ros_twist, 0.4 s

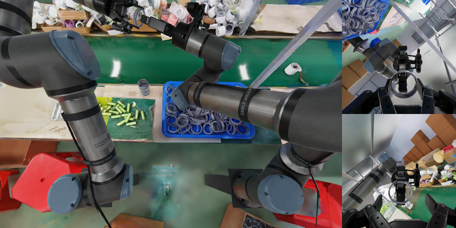R 551 89 402, 51 86 0, 61 -36 -71, 87. L 566 123 404, -50 -86 0, 61 -36 71, 57. Camera 67 8 756, 37 0 -93, 0 -100 0

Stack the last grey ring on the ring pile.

right_twist: {linear: {x: 0.008, y: 0.025, z: 0.007}, angular: {x: 0.00, y: 0.00, z: 0.00}}
right_gripper: {position: 0.076}
left_twist: {linear: {x: 0.000, y: 0.000, z: 0.000}, angular: {x: 0.00, y: 0.00, z: 0.00}}
left_gripper: {position: 0.017}
